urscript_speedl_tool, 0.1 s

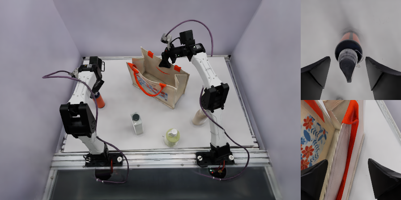R 68 729 691, -82 49 28, 33 2 94, 75. L -330 802 513, -51 84 18, 37 2 93, 66. Camera 963, 0 87 50, 100 0 0

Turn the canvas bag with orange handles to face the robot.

speedl(in_tool([0.000, -0.004, 0.002, 0.01, -0.02, 0.02]), a=5) # right
rq_move(33) # right
speedl(in_tool([0.000, 0.000, 0.000, 0.00, 0.00, 0.00]), a=5) # left
rq_move(63) # left
